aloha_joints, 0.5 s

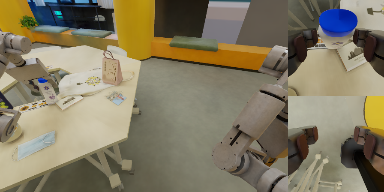R joints 154 -108 -63 -99 120 -142 -144, 360 -441 63, 1 0 -100, -100 -1 -1, 101. L joints -155 -72 112 -56 -15 88 -29, 830 673 137, 47 20 -86, 38 -92 -1, 100. Torso joints 193. Base. Camera 60 0 677, 78 1 -63, 0 -100 -1
[-2.697, -1.259, 1.949, -0.975, -0.270, 1.533, -0.499, 0.98, 2.685, -1.880, -1.096, -1.723, 2.101, -2.475, -2.505, 1.00, 0.193, 0.000, 0.000, 0.000]

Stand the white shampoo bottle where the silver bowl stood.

[-2.706, -1.266, 1.950, -0.960, -0.264, 1.542, -0.524, 0.84, 2.685, -1.880, -1.096, -1.723, 2.101, -2.475, -2.505, 1.00, 0.193, 0.000, 0.000, 0.000]
